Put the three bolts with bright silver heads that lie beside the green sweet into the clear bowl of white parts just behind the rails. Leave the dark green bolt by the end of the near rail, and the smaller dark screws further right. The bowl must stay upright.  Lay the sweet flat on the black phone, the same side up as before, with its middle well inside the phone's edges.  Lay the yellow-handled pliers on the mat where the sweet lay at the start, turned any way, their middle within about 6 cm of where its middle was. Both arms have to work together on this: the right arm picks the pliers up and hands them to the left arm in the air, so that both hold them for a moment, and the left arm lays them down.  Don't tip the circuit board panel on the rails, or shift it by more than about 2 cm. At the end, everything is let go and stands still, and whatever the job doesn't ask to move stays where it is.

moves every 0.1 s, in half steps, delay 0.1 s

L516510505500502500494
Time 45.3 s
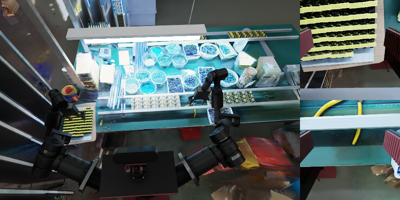C561 R590791405499600503600501503087e618760358 L368792372501600500600499501087e343764333

L530520507500506500494
L553534513500510500478e494494498
L569546515500512502482e498494502
L577556516500514502460
L585560518500514502473
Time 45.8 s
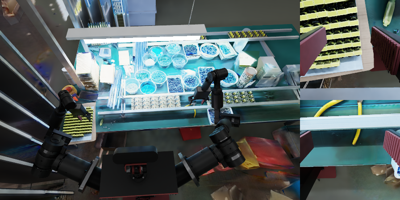C561 R590791405499600503600501503087e618760358 L381799376501600501600499494055e344764334

L585558518500514502481
L581556518500514502500
L563544513498512500500
L546534508498510500500
L522518503
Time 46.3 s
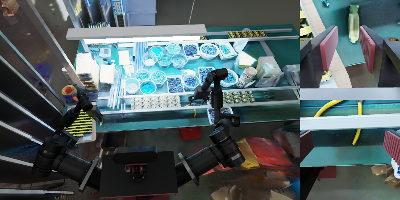C561 R590791405499600503600501503087e618760358 L400812380501600500599499484029e353767336

L506506500
hold
L498502498
L498504498
L498504498
L498502500
hold
L498518500
L498538500
L496540498
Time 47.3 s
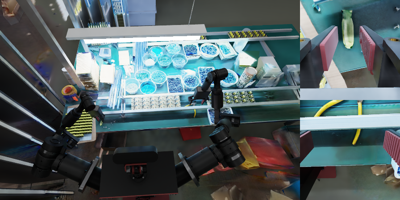C561 R590791405499600503600501503087e618760358 L402817381501600500598499482029e353768335

L498532498
L498522498
L500516498
L500508500500500500471
L500502500500500500471
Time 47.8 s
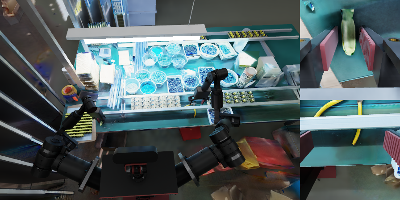C561 R590791405499600503600501503087e618760358 L401822381500600500598500482019e352769332

L502502500500500500481
L502502500500500500483
L502500500500500500483
L502500500500500500483
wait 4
L492482498
L482464495502500500490
L456448500506498500490
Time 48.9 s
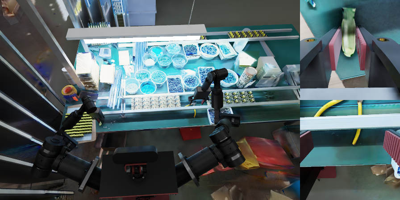C561 R590791405499600503600501503087e618760358 L400819380500600500598500482018e350768332

L434440507508498498490
L426448535508498498490
L427460561508498500490
L434478593506496500490
L442488617508496498490
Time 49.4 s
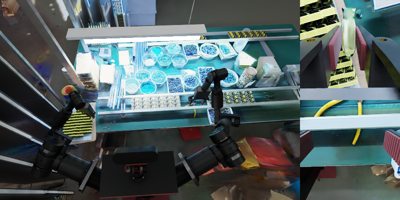C561 R590791405499600503600501503087e618760358 L385809389501600506598501482018e343763334

L452498628508496500490
L460506630506498500490
L470512633
L476516633504498500490
L485520615
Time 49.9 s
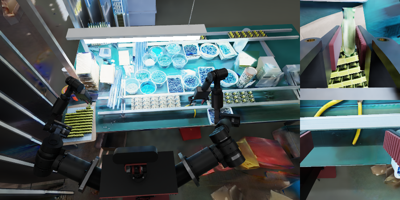C561 R590791405499600503600501503087e618760358 L374811425502599511598500483018e345753347

L491522598502500502490
L497524564
L500524536
L501520514
L500516504
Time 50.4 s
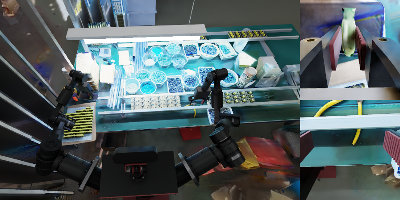C561 R590791405499600503600501503087e618760358 L373816440501599512599501483018e351747355

L500508500
hold
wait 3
L500500500500500502514
L500500500500500502512
L502484494500502500511
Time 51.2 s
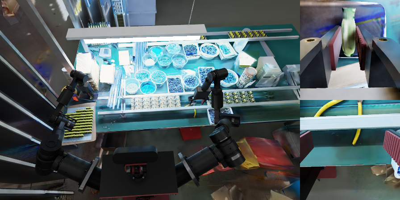C561 R590791405499600503600501503087e618760358 L373817440500599513598502483022e351748354

L501468486
L510462456502508500500
L519462429502516500500
L532468405500526502500
L543468396498532504500
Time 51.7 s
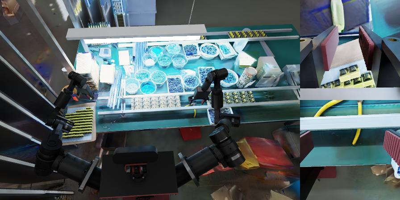C561 R590791405499600503600501503087e618760358 L378808427501599513596503471028e347751350

L553472392498534504500
L559474395498536504500
L561482397496538504496
L565488399496538504500
L569498401494540504500
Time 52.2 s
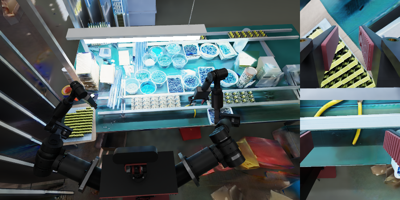C561 R590791405499600503600501503087e618760358 L390802402502599510583504445026e345756344

L571506403494542504500
L570518407494542504500
L572528409494542504500
L570538415492540504500
L570542419492540502500
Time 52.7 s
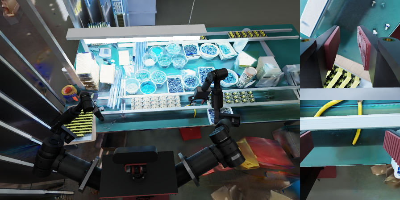C561 R590791405499600503600501503087e618760358 L408806379501600504558503418024e352761342

L555536436494532500500
L540530454496522500500e529524485
L519516477498510502500e520516491
L508506490
hold
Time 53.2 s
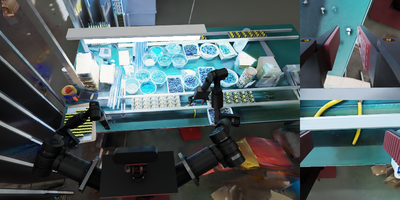C561 R590791405499600503600501503087e618760358 L419813366501600500539499408024e358766340

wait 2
L500516500500508500500
L498532500500516500500
L496536498500512500500
L496534498500506500500
L498526500
